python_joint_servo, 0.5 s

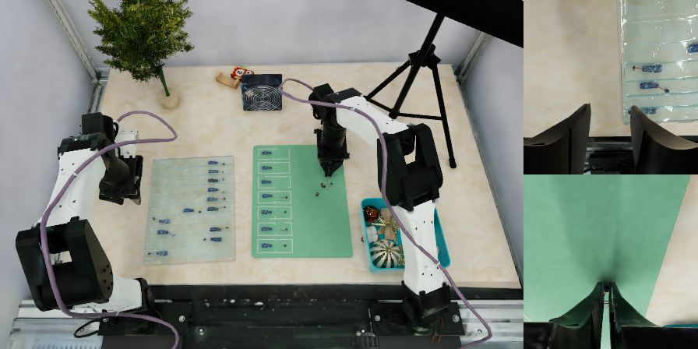R joints 23 131 104 -61 3 23, 381 -140 16, 3 -1 -100, -2 -100 1, 5. L joints 11 82 63 -56 3 10, 258 352 112, 24 -1 -97, -1 -100 1, 40. Camera -155 16 959, 49 2 -87, 0 -100 -2
right.servo_j([0.393, 2.282, 1.821, -1.068, 0.045, 0.401])
right.gripper.move(0.005)
left.servo_j([0.184, 1.435, 1.091, -0.974, 0.052, 0.182])
left.gripper.move(0.040)

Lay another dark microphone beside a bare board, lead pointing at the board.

right.servo_j([0.380, 2.245, 1.902, -1.176, 0.037, 0.579])
right.gripper.move(0.000)
left.gripper.move(0.039)
